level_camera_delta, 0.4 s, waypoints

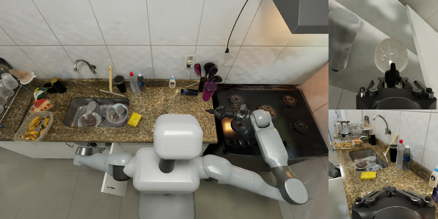R 256 929 526, -82 42 39, 43 0 90, 0. L -729 1545 516, -44 73 52, -76 0 -65, 33. Camera 1275, -1 87 50, 100 1 0

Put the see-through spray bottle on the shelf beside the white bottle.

R500500500 L532519534505519509467
